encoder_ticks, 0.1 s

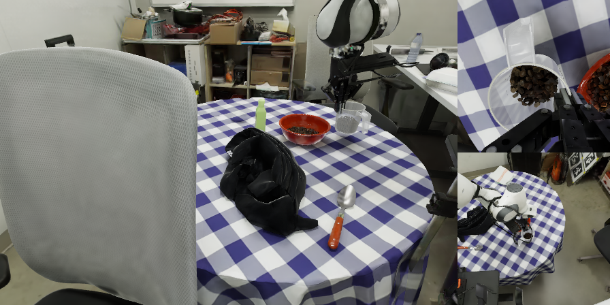R joints -27 49 -19 -103 15 148 1, 433 -459 107, -9 -6 -99, 79 60 -10, 3. Camera 401 402 439, 37 -77 -52, -90 -43 -1
1741,2602,1836,870,2218,3736,2061,3

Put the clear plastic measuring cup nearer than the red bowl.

1780,2536,1825,743,2243,3788,2113,0
